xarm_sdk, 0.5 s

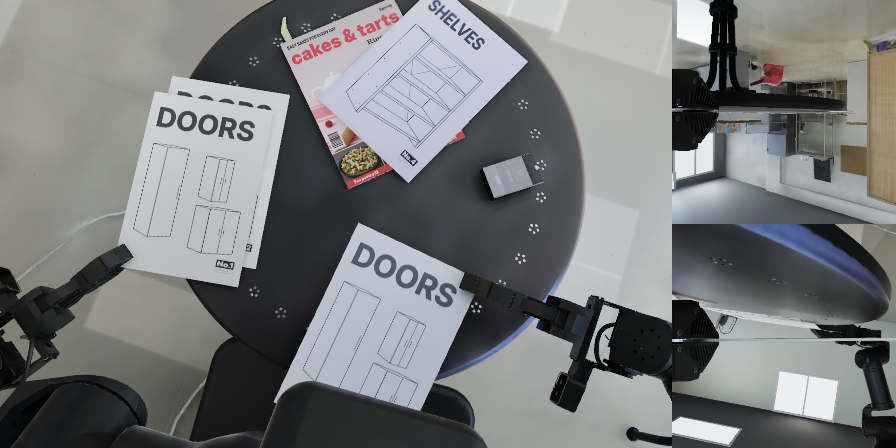R 308 -131 65, 12 99 0, -15 2 99, 2. L 215 403 6, 79 -61 -1, 1 0 100, 2. Camera 154 34 1048, 19 5 -98, 26 -97 0
right.set_servo_cartesian([308.3, -131.1, 65.2, 90.2, 9.0, 173.3])
right.set_gripper_position(15)
left.set_servo_cartesian([215.3, 403.4, 6.3, 90.3, 0.0, 52.5])
left.set_gripper_position(16)

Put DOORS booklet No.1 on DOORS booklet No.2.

right.set_servo_cartesian([322.4, -121.0, 60.9, 90.5, 9.8, 179.1])
right.set_gripper_position(0)
left.set_servo_cartesian([215.5, 403.3, 6.6, 90.3, 0.1, 52.5])
left.set_gripper_position(0)
